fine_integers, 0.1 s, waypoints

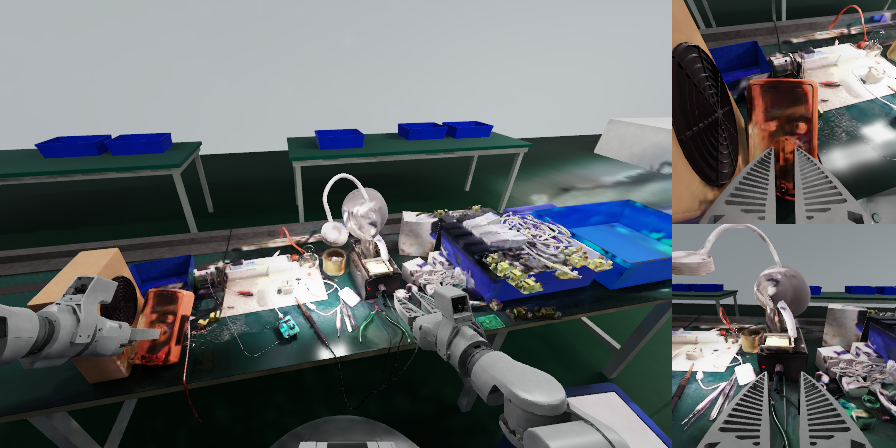R 369 -150 116, 91 24 -34, 25 -97 0, 39. L 284 448 93, 62 -4 -79, -5 -100 1, 22. Base. Camera -120 24 614, 86 0 -50, 0 -100 0
36927,-14997,11574,-24392,-3187,-17121,3940,28430,44775,9263,29429,-760,10180,2223,0,0,0

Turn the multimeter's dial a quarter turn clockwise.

36950,-15032,11527,-24480,-3069,-17062,3901,28541,44917,8711,29586,-775,10067,2244,0,-1,1
